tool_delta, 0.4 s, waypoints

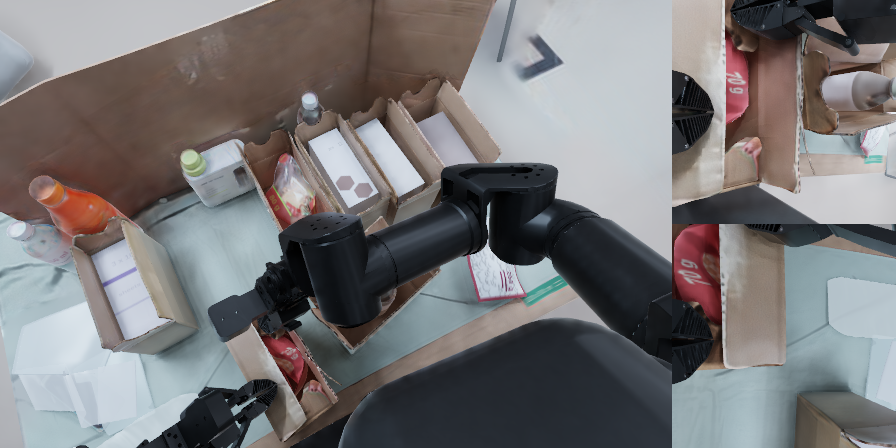R -124 769 94, -32 93 -21, -56 0 83, 0. L -116 759 -21, 59 71 39, 56 -1 -83, 0. Camera 921, 0 94 35, 100 0 0

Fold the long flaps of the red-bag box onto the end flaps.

L499500500
